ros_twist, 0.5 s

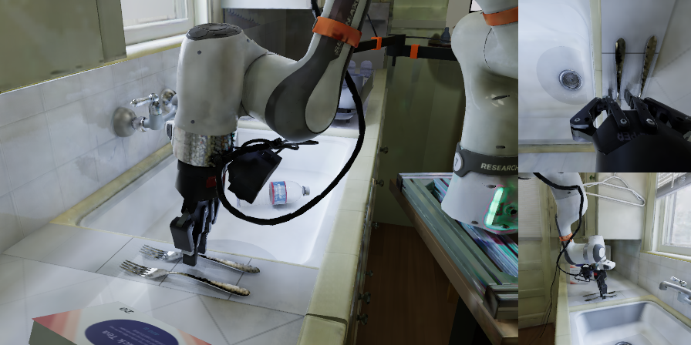R 550 196 18, 13 -4 -99, 31 95 0, 34. Camera 454 791 409, -1 -92 -39, -100 1 0

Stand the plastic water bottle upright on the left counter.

twist: {linear: {x: -0.063, y: -0.101, z: 0.064}, angular: {x: 0.00, y: -0.01, z: -0.01}}
gripper: {position: 0.066}
